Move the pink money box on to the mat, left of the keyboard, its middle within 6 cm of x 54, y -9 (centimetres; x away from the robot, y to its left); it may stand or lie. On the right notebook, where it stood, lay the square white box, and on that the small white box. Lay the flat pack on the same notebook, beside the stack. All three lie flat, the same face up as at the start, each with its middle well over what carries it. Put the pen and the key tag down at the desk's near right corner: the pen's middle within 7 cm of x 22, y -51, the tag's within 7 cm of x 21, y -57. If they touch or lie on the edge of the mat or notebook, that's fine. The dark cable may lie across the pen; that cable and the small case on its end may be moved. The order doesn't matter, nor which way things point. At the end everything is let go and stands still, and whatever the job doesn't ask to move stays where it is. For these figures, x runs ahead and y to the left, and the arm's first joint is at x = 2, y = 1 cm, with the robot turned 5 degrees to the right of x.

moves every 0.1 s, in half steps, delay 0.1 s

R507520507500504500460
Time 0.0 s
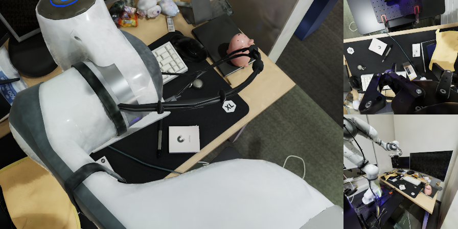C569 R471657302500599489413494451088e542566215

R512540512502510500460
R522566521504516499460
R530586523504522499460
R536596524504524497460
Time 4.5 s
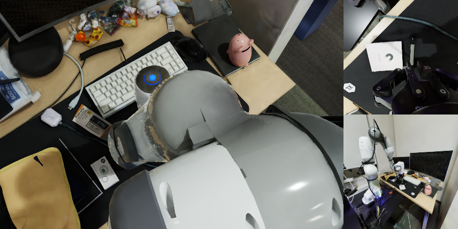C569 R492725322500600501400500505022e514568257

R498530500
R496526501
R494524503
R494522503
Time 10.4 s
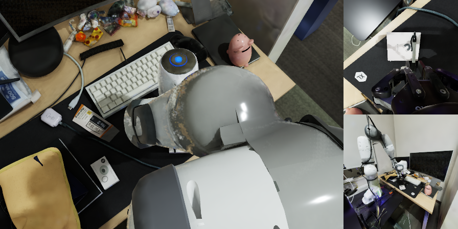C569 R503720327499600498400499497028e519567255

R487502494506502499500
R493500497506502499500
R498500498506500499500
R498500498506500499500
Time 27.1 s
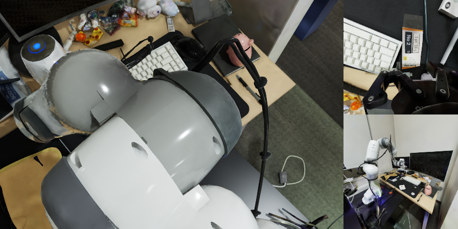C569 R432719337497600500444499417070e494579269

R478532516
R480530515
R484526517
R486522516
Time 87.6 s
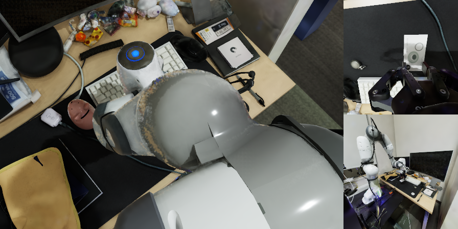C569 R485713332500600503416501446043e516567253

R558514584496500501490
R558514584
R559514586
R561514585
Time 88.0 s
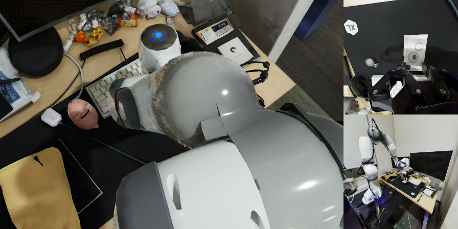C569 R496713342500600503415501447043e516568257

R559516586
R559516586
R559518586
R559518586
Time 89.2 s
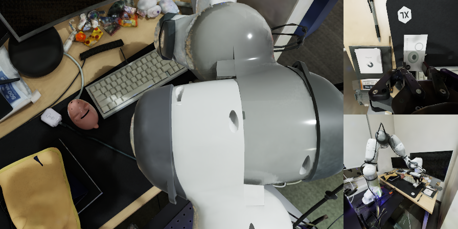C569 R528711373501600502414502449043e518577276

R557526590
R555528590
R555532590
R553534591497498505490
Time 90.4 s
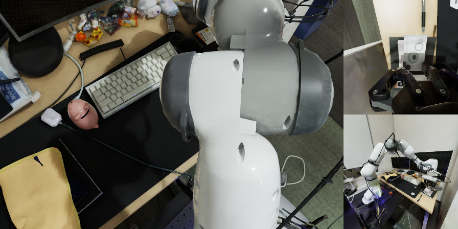C569 R554715397503600501413503450043e524593294

R479552520499496508490
R478552516499496508490
R480554515499494506490
R481552517501494506490
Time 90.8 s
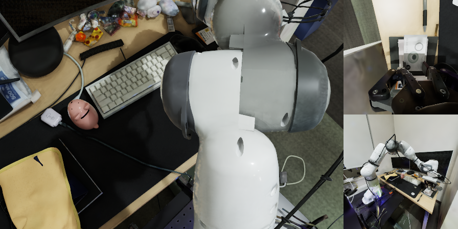C569 R554717397502600500413502450043e524595296

R481548517501494506490
R481544519501496506490
R481538519503496506490
R481536519503496506490
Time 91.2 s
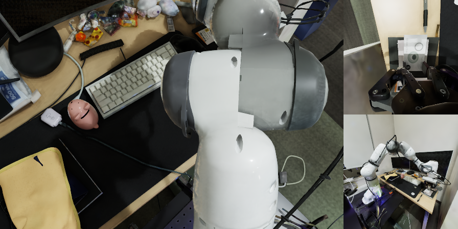C569 R553719397502600499414502450043e524597297

R481534519503496506490
R481534519503496506490
R484532517503496506490
R492524511
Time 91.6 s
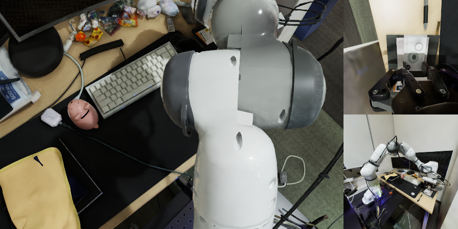C569 R552722398501600500414501449043e524598297

R497512509
R501500504
R500494502
R500496498
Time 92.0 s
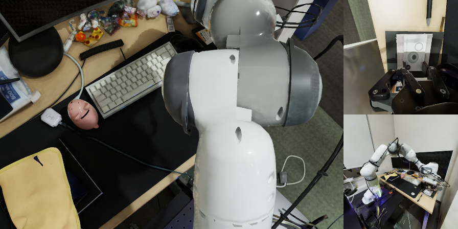C569 R551724400500600501414500448043e524600299

R499498496
R499498494
R497498494
R499498494
R499498494
R499498494
R499498494
R499498494498500500518
R499498494498500500518
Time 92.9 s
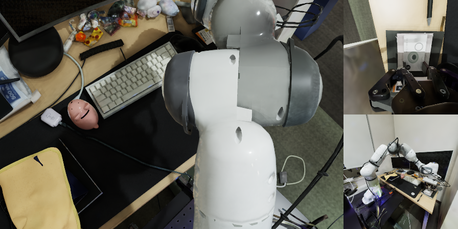C569 R551724400500600501415500448043e525600299

R499498494498500500518
R499498494498500500512
R499498494
R499498496
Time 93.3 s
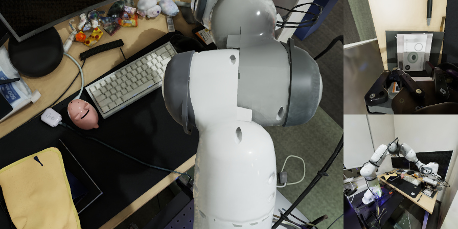C569 R551724400499600501415500448061e525600299

R499498496
hold
hold
hold
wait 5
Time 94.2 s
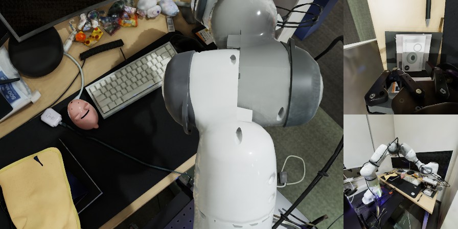C569 R551724399499600501414500448061e525599299

R500484500
R500470502
R482460479500486498500
R465458457500472498500
R462468452500470498500
R452480441500466498500
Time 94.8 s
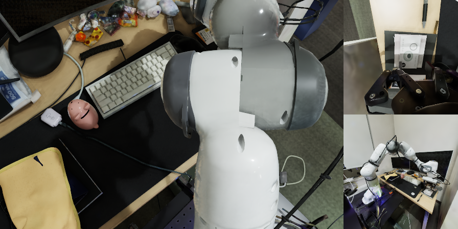C569 R548719397499600500418499442061e524596296

R449490435502462498500
R446500430504458497500
R443502426506456497500
R443502424506454497500
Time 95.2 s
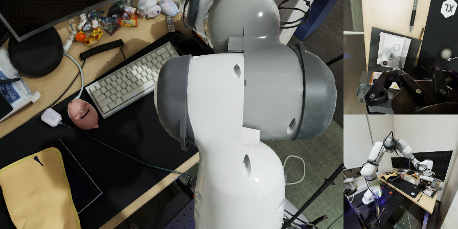C569 R540718388498600498431497428061e522589290

R443502426506454497500
R463498449506468497500
R469498457506470497500
R474498464506472497500
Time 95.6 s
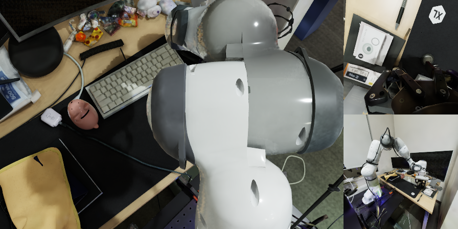C569 R531719377498600498447497415061e521583284

R474500466506474497500
R482500479506480497500
R486502486508482497500
R490504491508484497500
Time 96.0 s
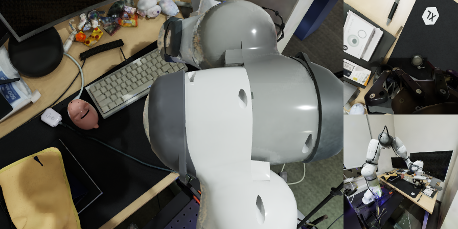C569 R526720370498600497458497409061e520580281

R493504495508486497500
R493504497506488497500
R494502501506488497500
R494502503506488497500
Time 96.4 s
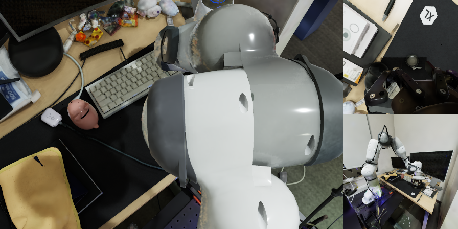C569 R524722367498600498464497407061e520579279

R495502505506490497500
R497502505506490497500
R500500510508494497500
R502496514508496497500
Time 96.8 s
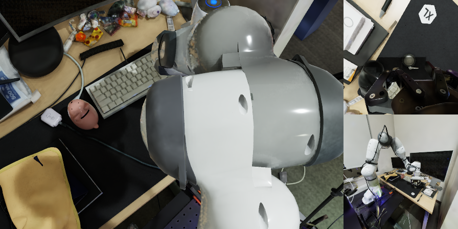C569 R522723365498600497469497405061e520579279

R505494515506498499500
R505494517506498499500
R507494517506498499500
R507494517506500499500
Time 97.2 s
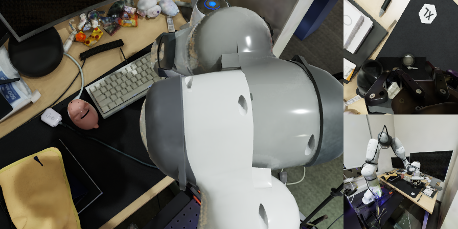C569 R522723364498600498470498405061e520579279

R507494515
R506496511
R505498507
R505500505
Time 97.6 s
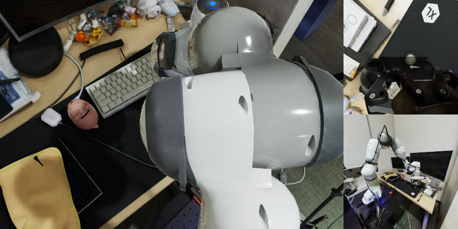C569 R522723366499600500470500405061e520579279

R505500503
R505500503
R502500502
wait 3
R498516502
R498526502
R498536502
R496542503
R496542503
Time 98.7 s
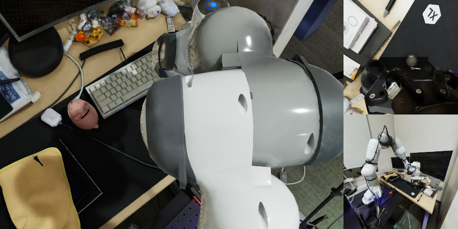C569 R523724366499600501470500405061e520580280

R494538503
R493536505
R491534506
R491532506
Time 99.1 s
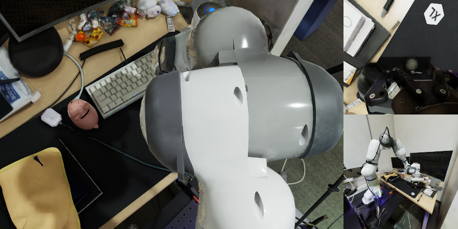C569 R523728366500600500470500405061e519581282

R489526508
R491520508
R491516508
R491514508
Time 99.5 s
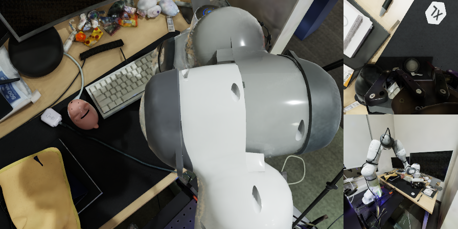C569 R523730365500600500470500405061e519582283

R491514508
R491514508
R491514506
R495510505
R496506503
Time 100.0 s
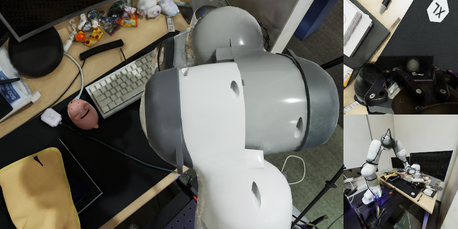C569 R522731366500600500470500405061e519583284

hold
hold
hold
hold
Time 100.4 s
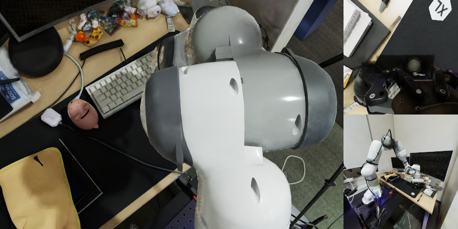C569 R522732367499600500470500405061e519584285

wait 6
R500498498500500500460
R500498498500500500460
R500498498500500500460
R500498498500500500460
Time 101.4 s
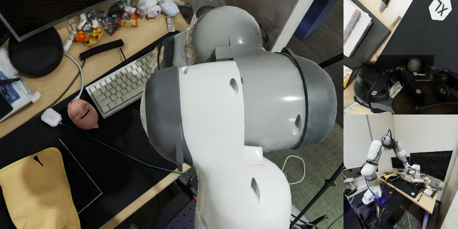C569 R522732367499600500470500405043e519584285

R500498498500500500462
R500498498500500500463
R500498498500500500463
R500498498500500500463
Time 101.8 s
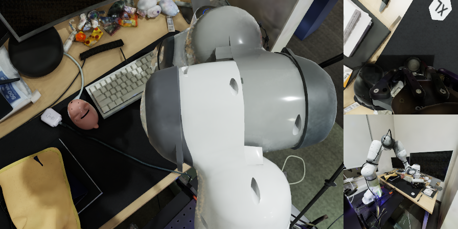C569 R522732367499600500470500405037e519584284

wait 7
R499484496
R500470498
R500466498
R501468496
R529466493498504498490
R556460495498508498490
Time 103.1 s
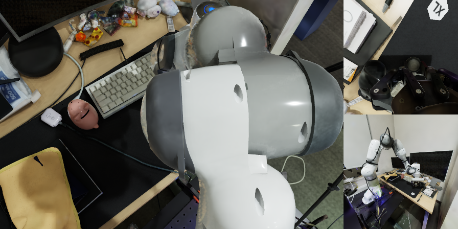C569 R522727367498600502470501405037e520581282

R576458496495512497490
R593464497496514499490
R599474498496512499490
R601484500498512498490
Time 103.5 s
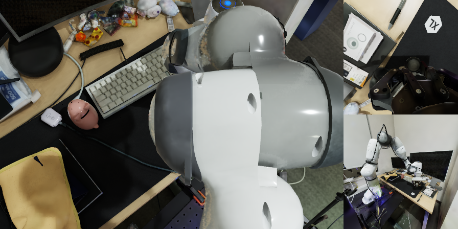C569 R532722367498600502464501407037e523579279

R602492502498512498490
R598498506496512499490
R597498509496512501490
R598500514496512501490
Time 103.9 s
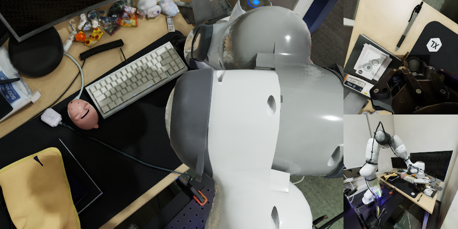C569 R547720366499600502458501409037e527578278

R600504516496512501490
R602508518496512499490
R603516520496512499490
R603520522496514499490
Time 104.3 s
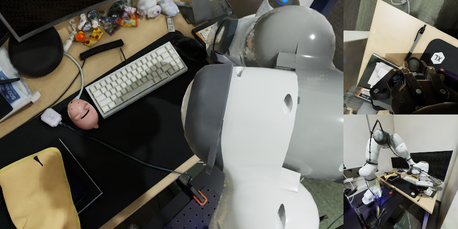C569 R561718366499600502452501412037e531579279

R603524522496514501490
R595534521496512501490
R582542521496510499490
R568548519496508499490
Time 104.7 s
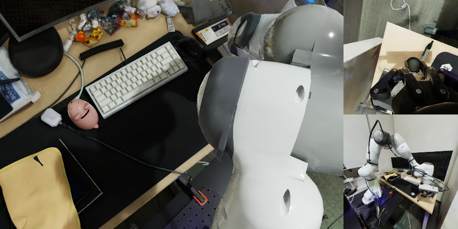C569 R575720367499600502446501416037e536582282

R554546520496506499490
R546542519498506498490
R535532519
R525532518
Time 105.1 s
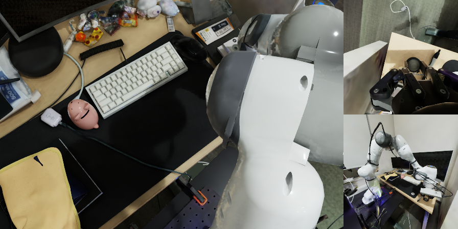C569 R581724367499600501442500418037e538585285

R519532517
R515534518
R515536518
R515538518
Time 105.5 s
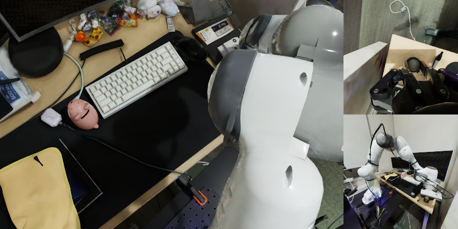C569 R582727367499600501442500419037e539587287

R513538518
R513534518
R511528518
R511522518
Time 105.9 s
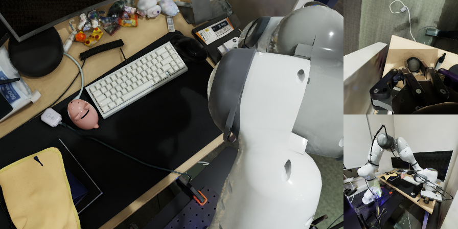C569 R583729367499600500442500419037e539588288

R511518518
R511516518
R510516514
R508514511
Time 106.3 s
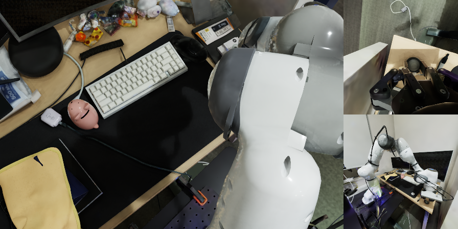C569 R584730368500600501442500419037e539590289

R505508505
hold
hold
R498496498
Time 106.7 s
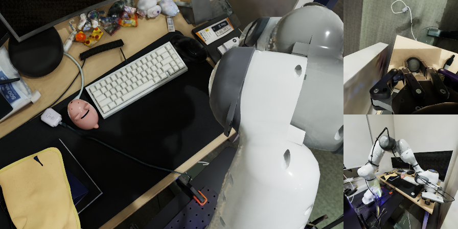C569 R585732370500600501442501419037e540592291

R497496496
R497496496
R497496496
R497496496
R497496496
R497496496
R497496496
R497496496498500502516
R497496496498500502516
R497496496498500502516
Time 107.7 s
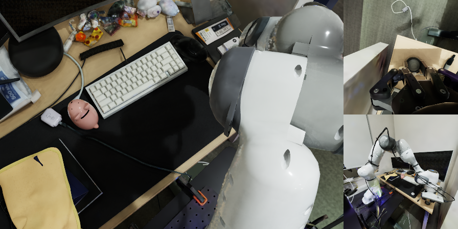C569 R585732370500600501442501419039e540592291

R497496496498500502511
R497498494
R497500494
hold
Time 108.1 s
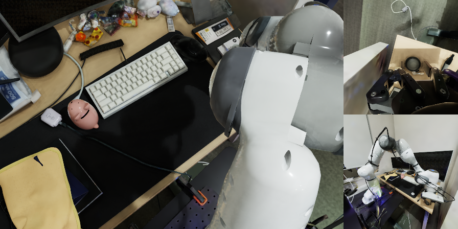C569 R584732370499600501442500419053e540591290

hold
hold
hold
R500462500500500498536
